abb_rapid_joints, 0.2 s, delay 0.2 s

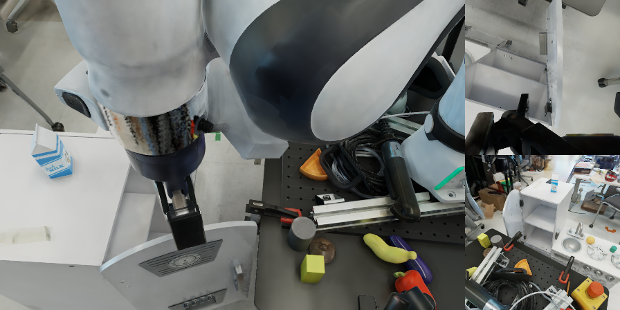R joints 29 0 3 -132 0 132 6, 439 265 141, 0 0 -100, -43 90 0, 89. Camera 344 459 543, 9 -57 -82, -99 -15 0
MoveAbsJ [28.6,-0.3,2.5,-131.8,0.1,132.3,5.7], vmax, fine, tool0;
g_MoveTo 88.6;

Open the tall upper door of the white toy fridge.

MoveAbsJ [27.5,0.2,3.2,-130.6,0.2,131.6,5.3], vmax, fine, tool0;
